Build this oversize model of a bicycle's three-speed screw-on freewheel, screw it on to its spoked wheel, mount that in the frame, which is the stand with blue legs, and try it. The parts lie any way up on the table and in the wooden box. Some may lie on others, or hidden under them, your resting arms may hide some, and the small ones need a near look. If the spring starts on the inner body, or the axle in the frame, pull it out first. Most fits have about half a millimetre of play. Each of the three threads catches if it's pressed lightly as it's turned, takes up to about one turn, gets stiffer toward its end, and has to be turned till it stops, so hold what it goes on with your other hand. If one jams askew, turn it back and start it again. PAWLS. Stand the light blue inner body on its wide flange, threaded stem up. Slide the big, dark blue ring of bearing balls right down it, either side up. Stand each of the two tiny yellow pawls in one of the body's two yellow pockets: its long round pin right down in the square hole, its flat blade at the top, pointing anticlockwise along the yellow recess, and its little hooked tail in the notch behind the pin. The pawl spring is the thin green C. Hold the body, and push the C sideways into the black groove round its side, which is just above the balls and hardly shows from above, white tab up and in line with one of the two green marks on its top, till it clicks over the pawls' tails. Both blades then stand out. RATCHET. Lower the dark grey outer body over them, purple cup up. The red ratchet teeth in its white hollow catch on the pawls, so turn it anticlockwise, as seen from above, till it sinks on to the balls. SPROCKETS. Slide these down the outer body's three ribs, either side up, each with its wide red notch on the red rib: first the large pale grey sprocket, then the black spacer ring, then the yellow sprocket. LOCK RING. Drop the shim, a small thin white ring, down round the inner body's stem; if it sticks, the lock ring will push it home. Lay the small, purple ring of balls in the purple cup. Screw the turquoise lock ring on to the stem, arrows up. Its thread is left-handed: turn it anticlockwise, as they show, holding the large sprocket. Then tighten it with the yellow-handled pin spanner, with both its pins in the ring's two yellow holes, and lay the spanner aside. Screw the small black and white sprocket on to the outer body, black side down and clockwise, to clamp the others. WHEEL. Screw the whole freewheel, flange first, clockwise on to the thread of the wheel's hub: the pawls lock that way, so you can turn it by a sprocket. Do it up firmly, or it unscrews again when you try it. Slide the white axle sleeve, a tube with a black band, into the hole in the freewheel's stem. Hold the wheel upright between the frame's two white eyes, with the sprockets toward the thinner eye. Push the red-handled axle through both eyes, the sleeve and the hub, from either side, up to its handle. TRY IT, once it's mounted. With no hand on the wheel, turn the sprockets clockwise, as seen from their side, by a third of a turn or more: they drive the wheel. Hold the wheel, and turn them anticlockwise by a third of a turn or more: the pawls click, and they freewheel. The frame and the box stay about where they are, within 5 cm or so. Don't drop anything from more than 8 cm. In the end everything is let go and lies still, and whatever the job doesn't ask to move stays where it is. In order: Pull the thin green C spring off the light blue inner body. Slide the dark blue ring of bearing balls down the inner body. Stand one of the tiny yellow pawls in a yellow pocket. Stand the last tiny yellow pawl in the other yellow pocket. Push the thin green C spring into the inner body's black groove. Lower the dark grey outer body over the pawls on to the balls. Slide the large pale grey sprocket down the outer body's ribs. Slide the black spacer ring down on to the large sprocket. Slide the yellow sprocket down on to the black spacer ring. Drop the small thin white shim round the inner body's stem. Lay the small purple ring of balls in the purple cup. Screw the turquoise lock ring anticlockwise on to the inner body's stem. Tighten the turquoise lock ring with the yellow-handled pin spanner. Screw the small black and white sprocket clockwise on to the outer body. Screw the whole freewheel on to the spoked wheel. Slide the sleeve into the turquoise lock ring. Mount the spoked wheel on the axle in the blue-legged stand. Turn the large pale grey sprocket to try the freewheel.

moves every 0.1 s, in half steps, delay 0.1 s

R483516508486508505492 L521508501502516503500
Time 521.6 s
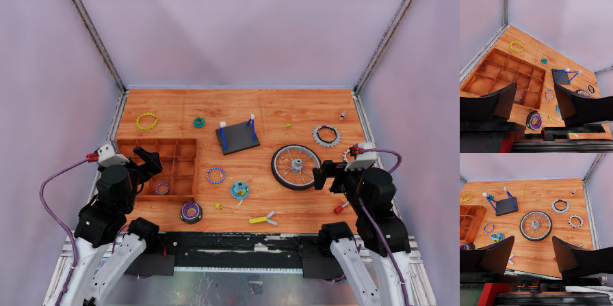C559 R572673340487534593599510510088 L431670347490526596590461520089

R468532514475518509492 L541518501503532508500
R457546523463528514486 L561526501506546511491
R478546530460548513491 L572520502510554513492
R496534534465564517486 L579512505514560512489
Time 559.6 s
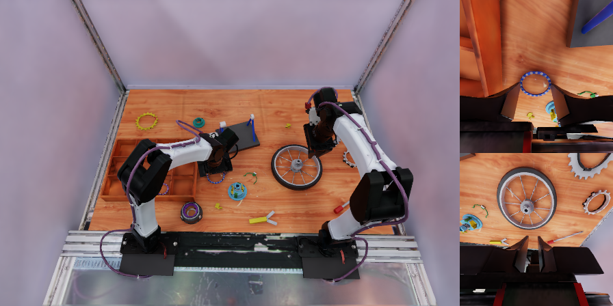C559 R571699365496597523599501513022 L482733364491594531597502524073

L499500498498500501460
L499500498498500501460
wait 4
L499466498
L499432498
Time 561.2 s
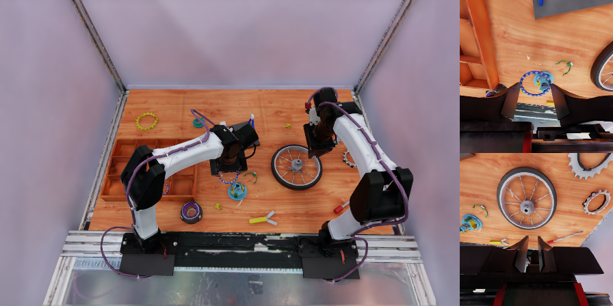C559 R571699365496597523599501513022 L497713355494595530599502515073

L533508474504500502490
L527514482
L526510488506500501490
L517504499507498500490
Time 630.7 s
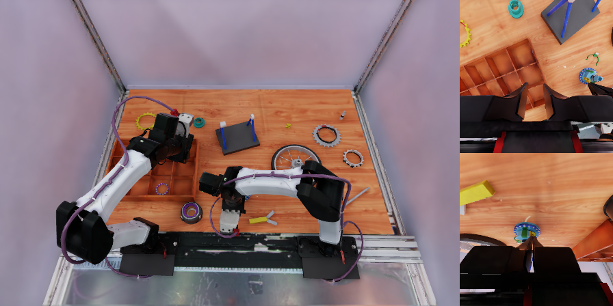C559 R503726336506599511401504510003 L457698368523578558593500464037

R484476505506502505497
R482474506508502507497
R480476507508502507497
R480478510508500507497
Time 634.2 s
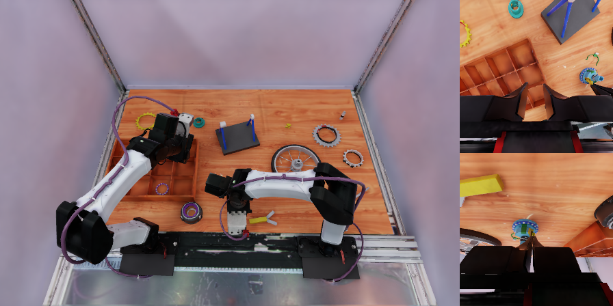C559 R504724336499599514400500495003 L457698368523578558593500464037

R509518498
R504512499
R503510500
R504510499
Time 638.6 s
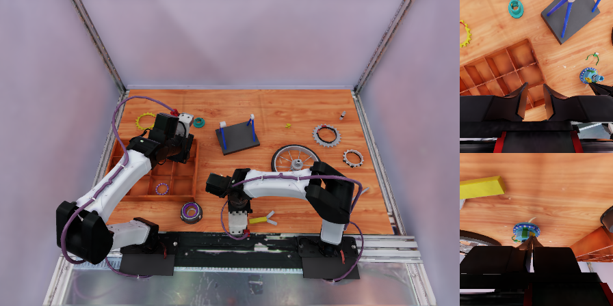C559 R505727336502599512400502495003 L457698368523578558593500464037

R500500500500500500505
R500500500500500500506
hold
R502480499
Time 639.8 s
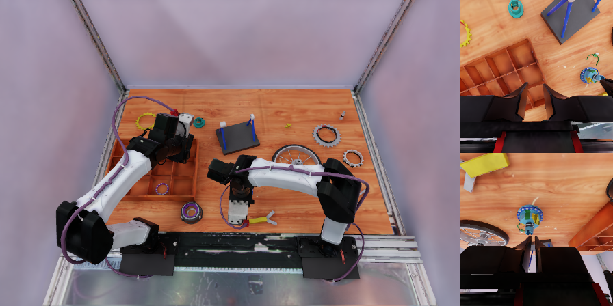C559 R509717342502599512400501508009 L457698368523578558593500464037

R532478548497556520505
R528478549499556521506
R525478552500558523500
R521478554500558523500
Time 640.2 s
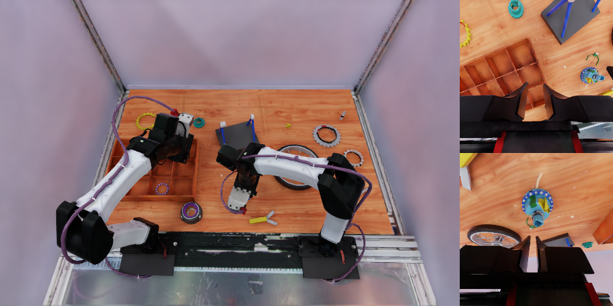C559 R516717351501600509406498534015 L457698368523578558593500464037

R519478554501558524500
R517480558501558524500
R514480560501558524500
R512482561501558524505
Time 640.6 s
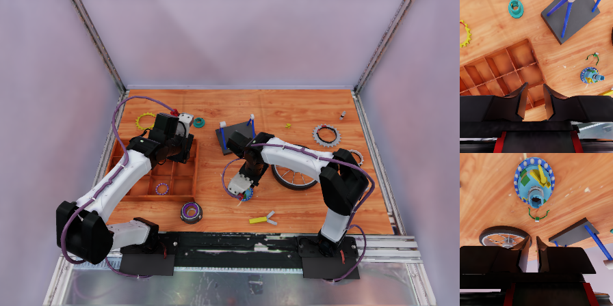C559 R523717358497600509420493559016 L457698368523578558593500464037

R512486561500558523505
R514492560499556521506
R515494562500556520500
R513492563501558522500
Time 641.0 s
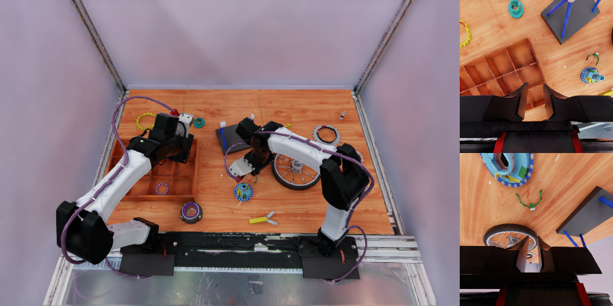C559 R528717367493599510439488579021 L457698368523578558593500464037

R514492565501558522500
R513490566501558522500
R513490566501558522500
R513490566501558522506
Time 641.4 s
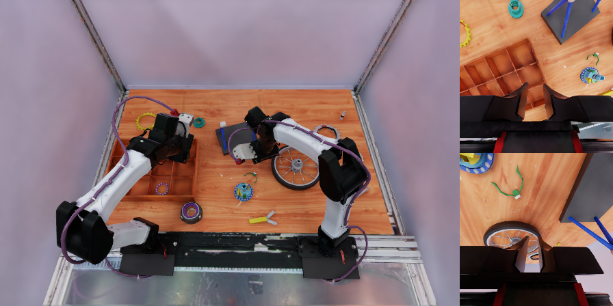C559 R534718376490599511464486592022 L457698368523578558593500464037

R513490566501558522506
R514490567501558522506
R515490569503558523500
R517492568501558522500
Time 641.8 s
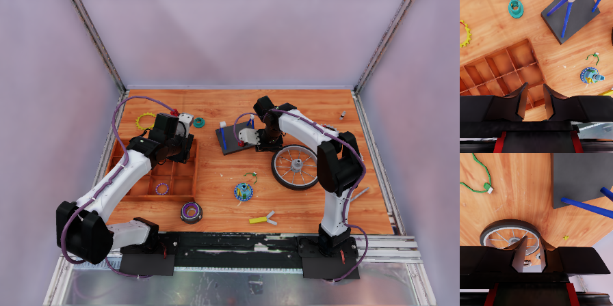C559 R540718385488598514492485599029 L457698368523578558593500464037

R516492566501558522500
R514490567501558522500
R516490566501558522500
R517490565501558522505
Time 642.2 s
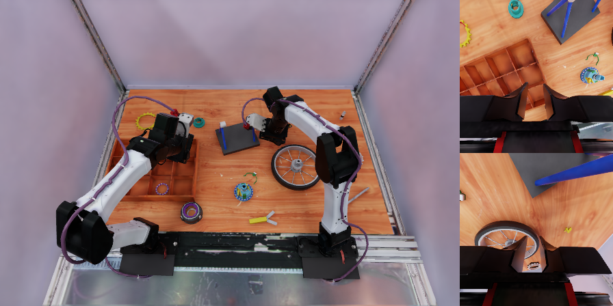C559 R545719394486598517520486597029 L457698368523578558593500464037

R519490564500560520505
R519492561499560521500
R519492561497560520500
R522494559497558520500
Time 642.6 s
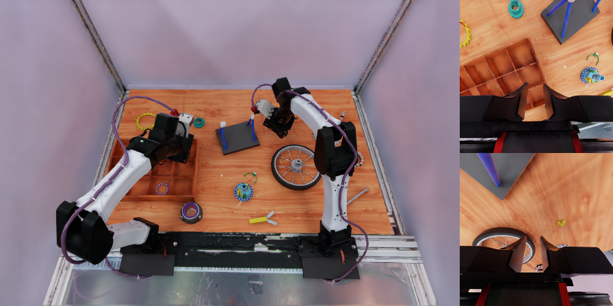C559 R550719404485596522547488588034 L457698368523578558593500464037

R522492559497558520500
R523494556496558521500
R523492556496560521500
R520494553496556518500
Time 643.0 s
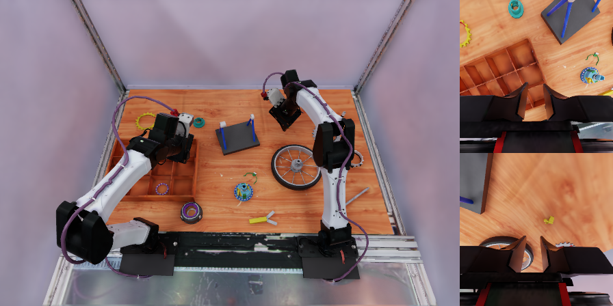C559 R556720414485596525569493572034 L457698368523578558593500464037

R516496543495550516500
R509496531497542515500
R501504517497530512500
R495508509499520508500
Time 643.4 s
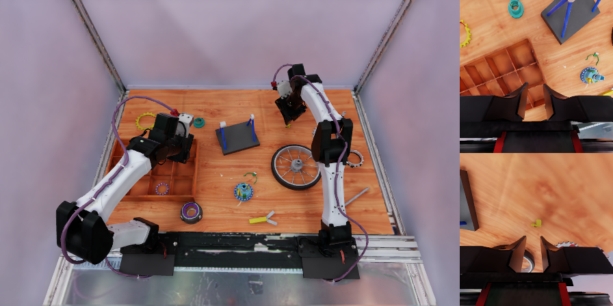C559 R560721421485595527584498554034 L457698368523578558593500464037

R490508510500514507500
R490510513502510506500
R491516515502508506500
R492518516505508506500
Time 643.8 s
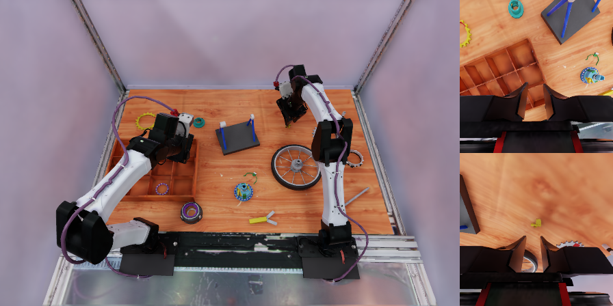C559 R561723420486596526587500549034 L457698368523578558593500464037

R493518518505508506500
R492514516505506506500
R492500519506506505500
R491498517506504505500
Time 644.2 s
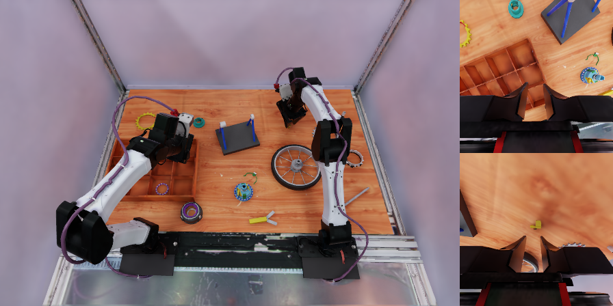C559 R561726420486596525588501548034 L457698368523578558593500464037

R489498516506504505500
R491498515506504505500
R491498515506504505500
R491500512505502504500
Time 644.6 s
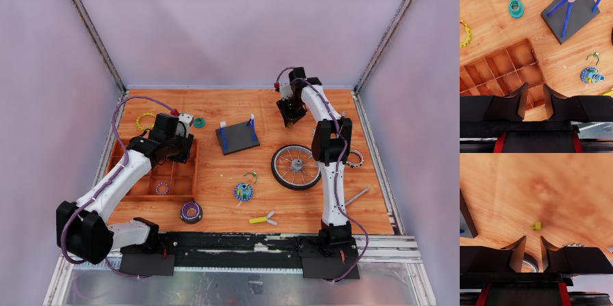C559 R561726421485595526588501547034 L457698368523578558593500464037

R495498509
R496498505
hold
hold
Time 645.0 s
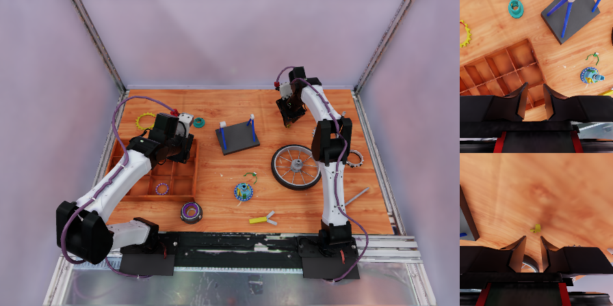C559 R560726422484595528589501546034 L457698368523578558593500464037

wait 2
R502504503499502498500
R503508508499506498500
R505508509499506498500
R503510508
R504506505
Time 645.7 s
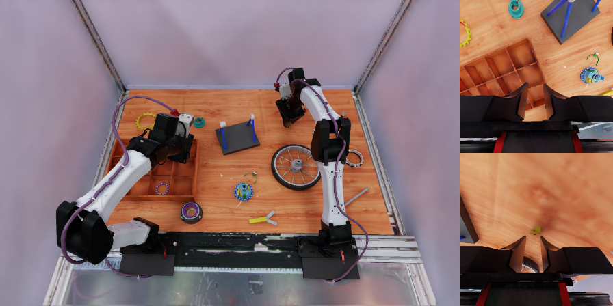C559 R560728423484595527589502545034 L457698368523578558593500464037

R504504505
R504508505
R504516502
R506516501
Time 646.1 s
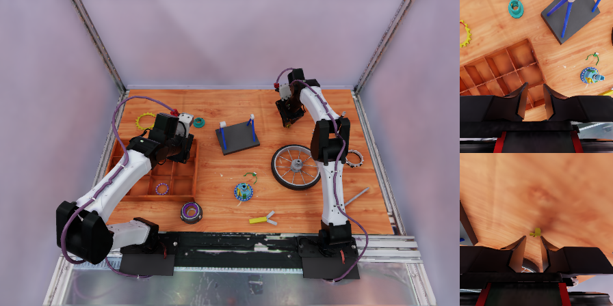C559 R560729423484595528590502544034 L457698368523578558593500464037

R507516502
R505514504
R505514504
R500500500500500500500
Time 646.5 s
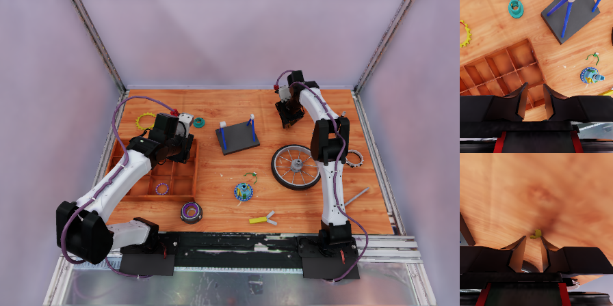C559 R560731423484595528590502544034 L457698368523578558593500464037

hold
R500498500
hold
R502490499
R500480500
R500472500
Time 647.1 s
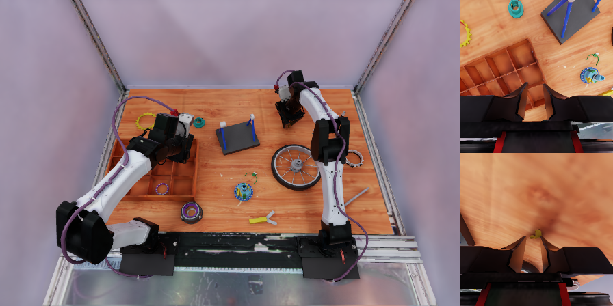C559 R560731423484595528590502544034 L457698368523578558593500464037

R500464500
R502472496
R501484492
R501494489
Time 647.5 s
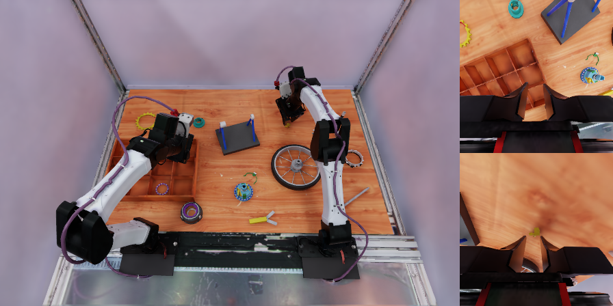C559 R560727425484594530590501544034 L457698368523578558593500464037

R501496492
R502496493
R502494496
R500494497
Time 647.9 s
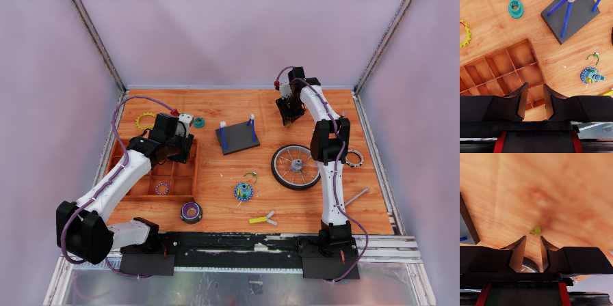C559 R560727424484595528590502544034 L457698368523578558593500464037

R500496497
hold
hold
hold
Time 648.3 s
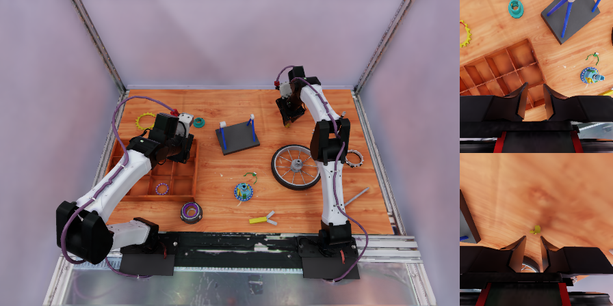C559 R560726424484595528590502544034 L457698368523578558593500464037

hold
R504506499502496499500
R506510498500490497500
R506510498502490499500
R505508504504492499500
R505512506504494499500
R505506509507496500500
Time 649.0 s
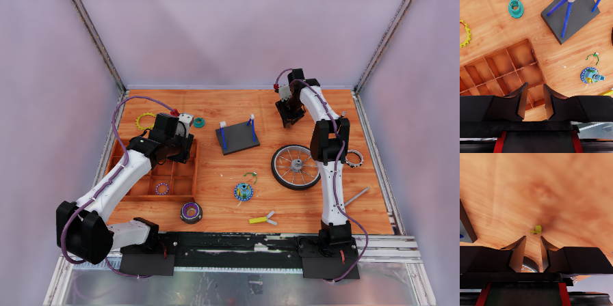C559 R560729422484596524589503546034 L457698368523578558593500464037

R504502515509496498500
R504506512507496500500
R504500512507496500500
R504506512507496500500
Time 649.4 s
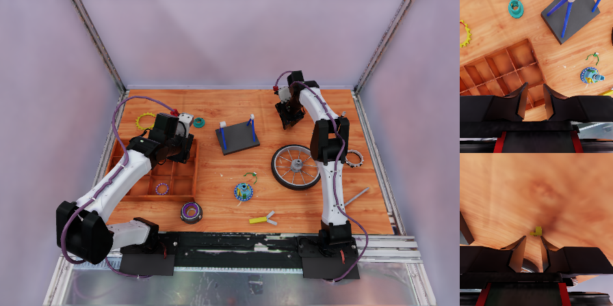C559 R560731422484596524588503547034 L457698368523578558593500464037

R504510512507496500500
R503510510507498500500
R504504512507498500500
R500500500500500500500
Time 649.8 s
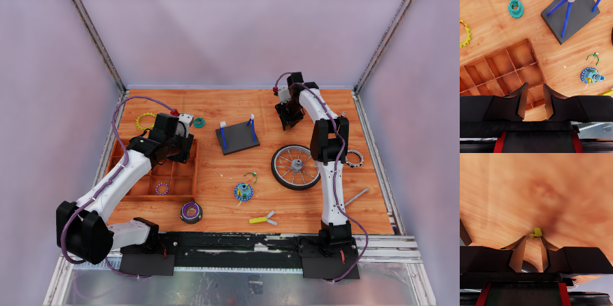C559 R560733422484596524588503547034 L457698368523578558593500464037

hold
R500498500
hold
R500486500
R500474500
R500462500
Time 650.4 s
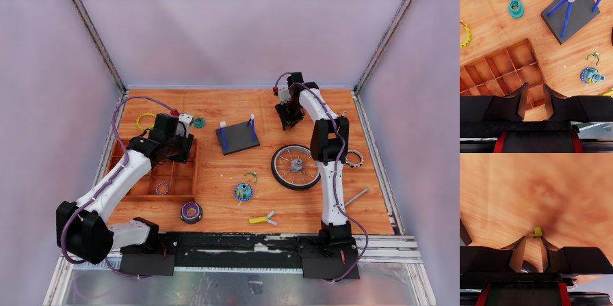C559 R560732421484596524588503547034 L457698368523578558593500464037

R500456503
R502470499
R500484497
R501500494
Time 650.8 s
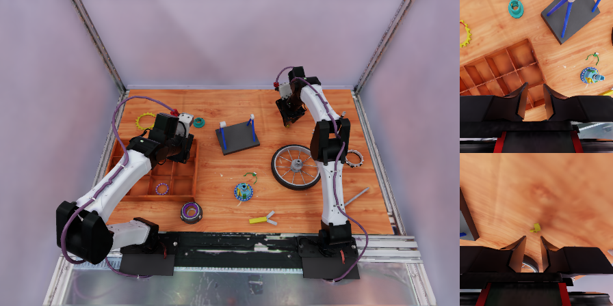C559 R560726422484595526588502547034 L457698368523578558593500464037

R502502496
hold
hold
hold
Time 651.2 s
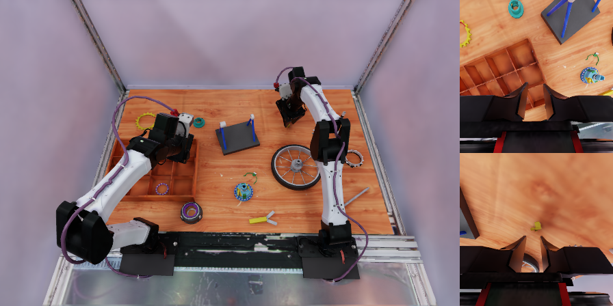C559 R560726421484596524588503547034 L457698368523578558593500464037

hold
hold
hold
hold
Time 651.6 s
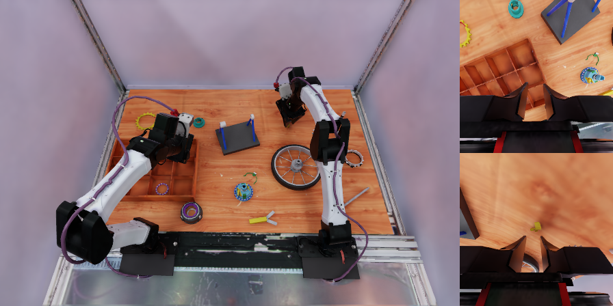C559 R560726422484596524588503547034 L457698368523578558593500464037

R500502503503488500500
R500504507504474499500
R499508511506464501500
R500510513508456501500
R500508510506466501500
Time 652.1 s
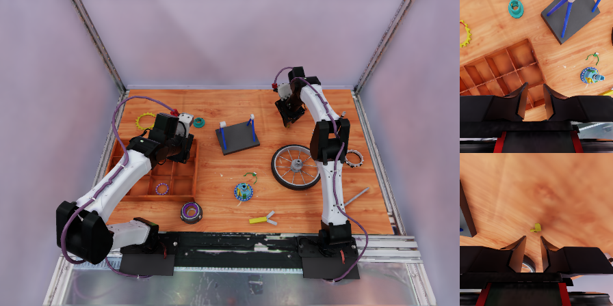C559 R560727422482595524583502555034 L457698368523578558593500464037

R500504507506478501500
R499502506503488500500
R498502504503492500500
R500502503
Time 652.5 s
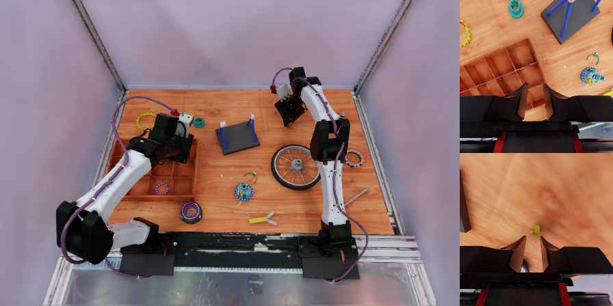C559 R560727423479595523577502563034 L457698368523578558593500464037

hold
R500508503
R501514502
R501514502
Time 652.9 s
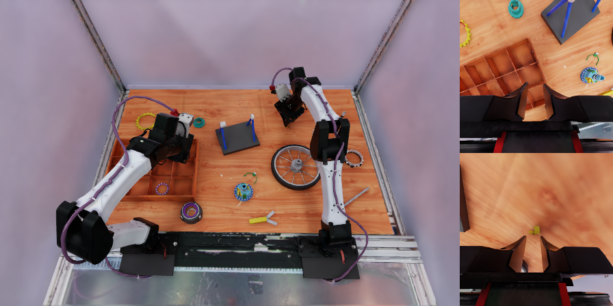C559 R560728423478595523576501565034 L457698368523578558593500464037

R500518500
R501516502
R501514502
R500512503
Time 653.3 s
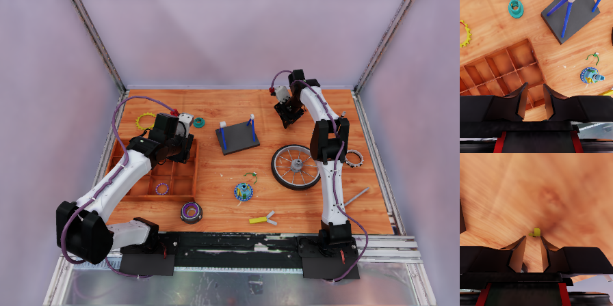C559 R560731423478595522576502565034 L457698368523578558593500464037

R501510504
R501510504
R500506503
hold
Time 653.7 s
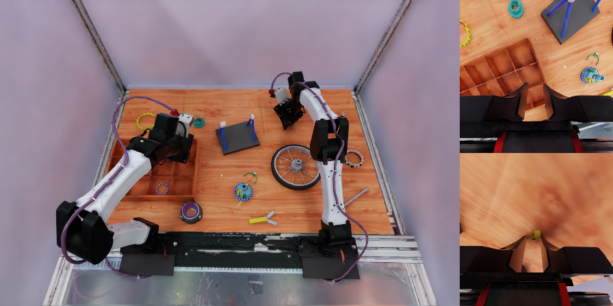C559 R560733423478595522576502565034 L457698368523578558593500464037

R500500500500500500500
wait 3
R500500500500500500466
R500500500500500500466
R500500500500500500474
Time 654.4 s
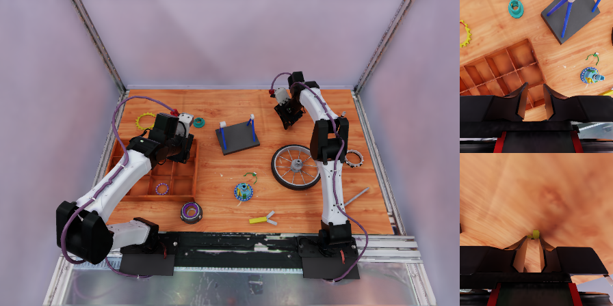C559 R560733423478595522576502565026 L457698368523578558593500464037

R500500500500500500474
R500500500500500500474
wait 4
R500470500503500500490
R500440500
R500424500506500501490
R492410493510498497490
R485416474512494493490
